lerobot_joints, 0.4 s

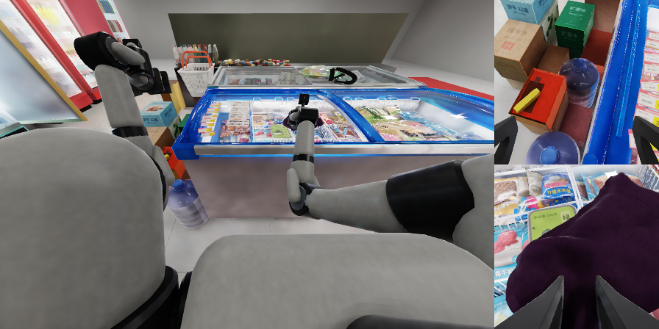R joints -16 -24 11 -100 -24 58 -1, 720 -193 21, 85 -17 -51, -20 -98 -2, 25. L joints -34 18 28 -110 37 89 19, 621 400 201, 81 25 -54, 29 -96 0, 89. Torso joints 453. Base. Camera 65 61 369, 70 0 -71, -1 -100 0
{"right_j1.pos": -16.0, "right_j2.pos": -24.4, "right_j3.pos": 10.5, "right_j4.pos": -100.4, "right_j5.pos": -23.7, "right_j6.pos": 58.3, "right_j7.pos": -1.2, "right_grip.pos": 27, "left_j1.pos": -34.1, "left_j2.pos": 18.4, "left_j3.pos": 27.8, "left_j4.pos": -110.2, "left_j5.pos": 37.2, "left_j6.pos": 88.9, "left_j7.pos": 19.1, "left_grip.pos": 99, "t1.pos": 452.9, "forward.pos": 0.0, "left.pos": 0.0, "turn_left.pos": 0.0}

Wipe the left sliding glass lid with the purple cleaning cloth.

{"right_j1.pos": -22.9, "right_j2.pos": -20.9, "right_j3.pos": 12.8, "right_j4.pos": -88.2, "right_j5.pos": -22.1, "right_j6.pos": 49.5, "right_j7.pos": -6.9, "right_grip.pos": 29, "left_j1.pos": -34.1, "left_j2.pos": 18.4, "left_j3.pos": 27.8, "left_j4.pos": -110.2, "left_j5.pos": 37.2, "left_j6.pos": 88.9, "left_j7.pos": 19.1, "left_grip.pos": 99, "t1.pos": 453.0, "forward.pos": 0.0, "left.pos": 0.0, "turn_left.pos": 0.0}
